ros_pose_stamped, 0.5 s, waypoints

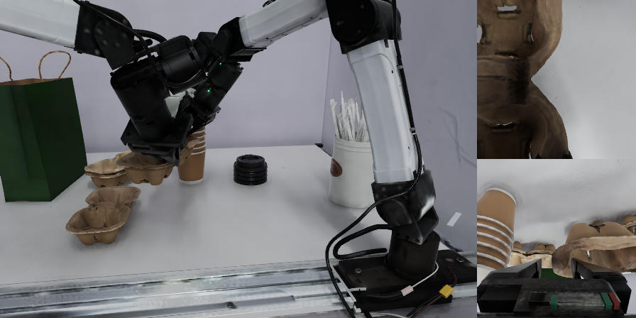R 349 -57 161, 20 56 -80, -93 36 1, 36. L 186 -44 155, 57 -21 -80, -36 -93 -1, 10. Camera -395 -84 339, 94 -13 -31, -13 -99 0
right_pose: {position: {x: 0.3492, y: -0.0570, z: 0.1608}, orientation: {x: -0.538, y: 0.782, z: 0.183, w: 0.256}}
right_gripper: {position: 0.0359}
left_pose: {position: {x: 0.1855, y: -0.0435, z: 0.1546}, orientation: {x: 0.932, y: -0.174, z: 0.314, w: 0.052}}
left_gripper: {position: 0.0097}

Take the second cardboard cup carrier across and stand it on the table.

right_pose: {position: {x: 0.3491, y: -0.0571, z: 0.1637}, orientation: {x: -0.538, y: 0.781, z: 0.182, w: 0.259}}
right_gripper: {position: 0.0044}
left_pose: {position: {x: 0.1846, y: -0.0442, z: 0.1566}, orientation: {x: 0.932, y: -0.173, z: 0.314, w: 0.055}}
left_gripper: {position: 0.0042}
